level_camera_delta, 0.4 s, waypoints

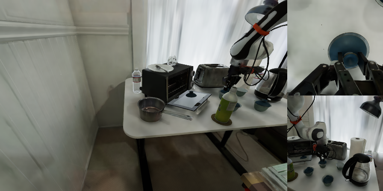R 588 347 739, -1 100 3, -96 0 -28, 27. Camera 433, 1 48 88, 100 -1 0

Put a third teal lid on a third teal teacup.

R499506499503502500473
